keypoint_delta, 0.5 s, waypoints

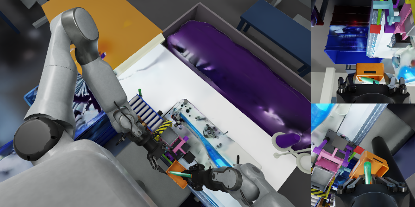R 108 867 13, -45 89 9, -18 2 -98, 15. L 68 884 42, 64 51 -58, 67 1 74, 68. Camera 1086, 0 94 34, 100 0 0

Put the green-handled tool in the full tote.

R500514501498499485503499513 L500500500473499470528499531
